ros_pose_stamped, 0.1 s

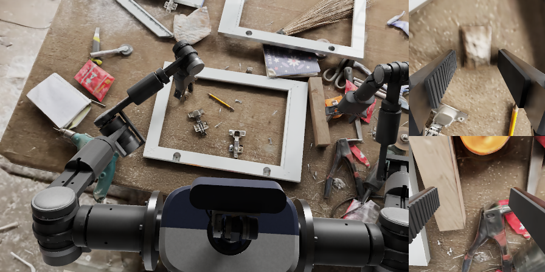R 450 -417 83, -4 0 -100, -1 -100 0, 75. L 556 157 14, 0 0 -100, 85 -53 0, 49. Camera -41 46 1296, 31 2 -95, 6 -100 0
right_pose: {position: {x: 0.4500, y: -0.4170, z: 0.0833}, orientation: {x: -1.000, y: 0.005, z: 0.018, w: 0.002}}
right_gripper: {position: 0.0747}
left_pose: {position: {x: 0.5555, y: 0.1572, z: 0.0140}, orientation: {x: -0.874, y: -0.486, z: -0.002, w: 0.001}}
left_gripper: {position: 0.0488}

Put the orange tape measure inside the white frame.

right_pose: {position: {x: 0.4500, y: -0.4170, z: 0.0833}, orientation: {x: -1.000, y: 0.006, z: 0.017, w: 0.002}}
left_pose: {position: {x: 0.5549, y: 0.1571, z: 0.0246}, orientation: {x: -0.874, y: -0.486, z: 0.001, w: 0.001}}
left_gripper: {position: 0.0504}
